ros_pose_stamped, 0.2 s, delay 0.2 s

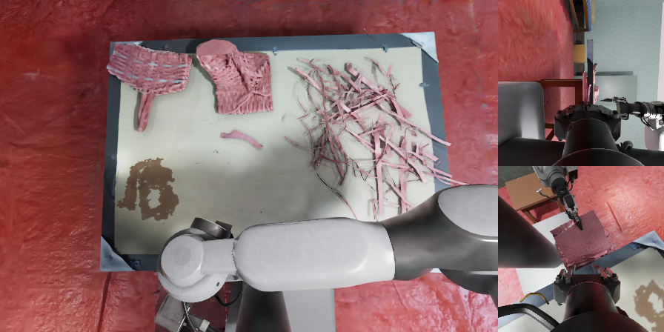R 126 137 33, -29 14 -95, 42 91 0, 45. L 1 192 -23, 99 1 -12, 12 0 99, 4. Camera 300 1 698, 12 4 -99, 0 -100 -5
right_pose: {position: {x: 0.1257, y: 0.1366, z: 0.0327}, orientation: {x: -0.213, y: -0.963, z: -0.038, w: 0.159}}
right_gripper: {position: 0.0451}
left_pose: {position: {x: 0.0007, y: 0.1917, z: -0.0235}, orientation: {x: 0.530, y: 0.530, z: 0.471, w: 0.466}}
left_gripper: {position: 0.0040}

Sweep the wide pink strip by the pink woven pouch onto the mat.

right_pose: {position: {x: 0.2365, y: 0.1060, z: 0.0359}, orientation: {x: -0.204, y: -0.970, z: -0.029, w: 0.126}}
right_gripper: {position: 0.0445}
left_pose: {position: {x: 0.0006, y: 0.1917, z: -0.0235}, orientation: {x: 0.529, y: 0.530, z: 0.471, w: 0.466}}
left_gripper: {position: 0.0000}
